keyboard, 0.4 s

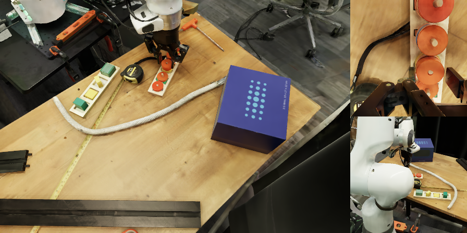R -26 594 500, -1 100 0, 92 1 -38, 40. Camera 644, 0 89 45, 100 0 0

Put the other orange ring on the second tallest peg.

> z9
